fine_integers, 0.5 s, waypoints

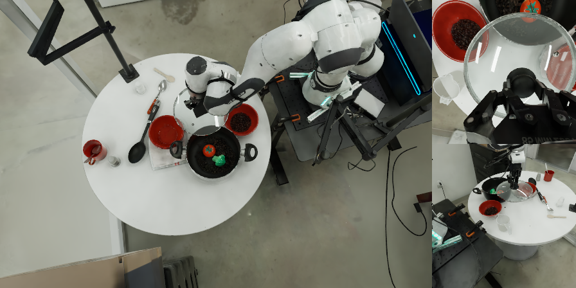R 530 -72 186, 0 0 -100, 99 14 0, 47. Camera 626 450 1430, -8 -26 -96, -95 31 0
52976,-7207,18570,20647,23662,28,4677

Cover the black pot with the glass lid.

53559,8284,19052,25013,18996,-47,626
